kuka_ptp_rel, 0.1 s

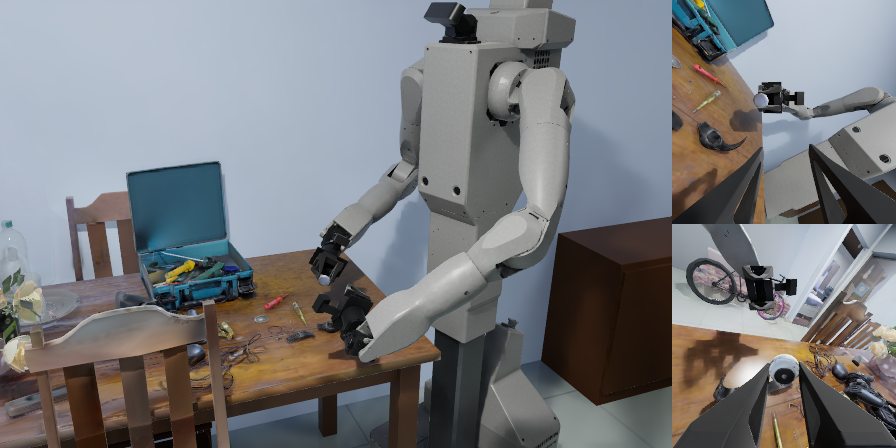R joints 23 -26 9 102 10 20 24, 441 -145 155, 69 70 -17, 69 -56 46, 34. L joints 45 28 -83 -54 69 28 93, 484 9 176, -48 -87 13, -34 32 88, 52. Torso joints -92. Base. Head -23 60. Camera 1381 1111 894, -58 -74 -34, -79 62 0

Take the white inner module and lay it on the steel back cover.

R: PTP_REL {A1 -0.68, A2 -1.00, A3 -0.22, A4 0.31, A5 -0.10, A6 -2.30, A7 1.11}
R: GRIP(27.8)
L: PTP_REL {A1 0.20, A2 0.81, A3 0.00, A4 0.43, A5 -0.01, A6 -0.22, A7 0.85}
L: GRIP(53.9)
